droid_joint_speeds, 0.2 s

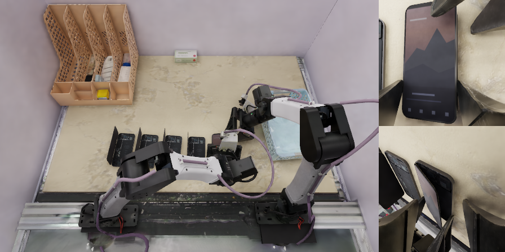R joints 8 107 61 -33 -38 19, 294 -144 34, 5 63 -78, -10 -77 -63, 60. L joints -76 123 79 -24 -50 -62, 213 -100 19, 79 -5 -61, -6 -100 0, 70. Camera -111 33 859, 48 -1 -88, -2 -100 1

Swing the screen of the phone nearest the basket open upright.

[0.01, 0.01, 0.03, -0.03, 0.01, 0.00, 0.33, 0.00, 0.01, 0.01, -0.02, 0.00, -0.02, 0.68]
